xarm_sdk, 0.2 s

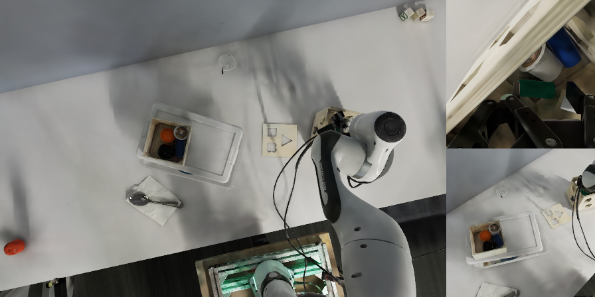R 529 -343 71, 6 -15 -99, 94 34 0, 61. Camera 519 84 963, 4 0 -100, -21 -98 -1
arm.set_servo_cartesian([528.7, -343.3, 71.0, 179.8, 9.3, 109.6])
arm.set_gripper_position(588)

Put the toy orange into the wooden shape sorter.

arm.set_servo_cartesian([527.7, -339.6, 95.0, 179.8, 9.3, 109.6])
